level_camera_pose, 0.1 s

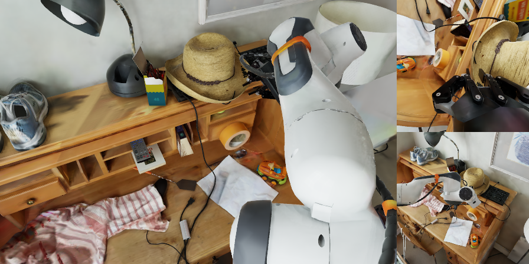R 161 537 679, -52 74 43, -59 -68 44, 31. Camera 993, 0 74 67, 100 1 0
R540634420448574543441432544031

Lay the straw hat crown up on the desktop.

R538639423448574543441432545030
